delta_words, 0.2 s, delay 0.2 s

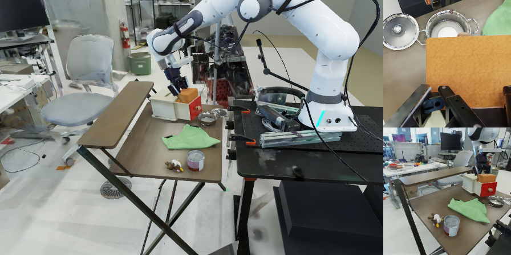R -33 552 1168, 45 86 -25, -48 0 -88, 54. Camera 675, 0 53 85, 100 0 0

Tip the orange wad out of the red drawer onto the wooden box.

R left 4 up 38 away 5 tipaway 1 close 38
